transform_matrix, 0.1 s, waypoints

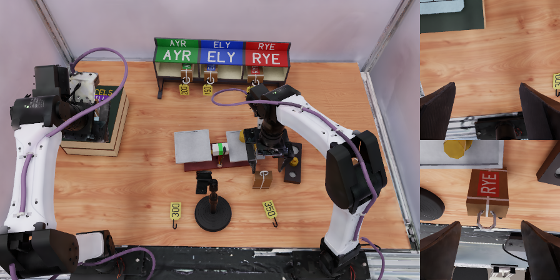R 251 -137 107, -9 2 -100, 9 -100 -3, 73. L 268 329 247, 51 -5 -86, -12 -99 -1, 74. Camera -164 16 965, 50 1 -86, 2 -100 0
right matrix: 0.992 0.088 -0.089 0.251 0.090 -0.996 0.021 -0.137 -0.087 -0.029 -0.996 0.107; gripper: 0.073
left matrix: 0.855 -0.115 0.506 0.268 -0.102 -0.993 -0.054 0.329 0.509 -0.006 -0.861 0.247; gripper: 0.074

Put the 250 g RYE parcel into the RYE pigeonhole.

right matrix: 0.995 0.013 -0.096 0.249 0.012 -1.000 -0.007 -0.134 -0.096 0.006 -0.995 0.103; gripper: 0.074
left matrix: 0.857 -0.126 0.500 0.268 -0.106 -0.992 -0.068 0.330 0.505 0.005 -0.863 0.247
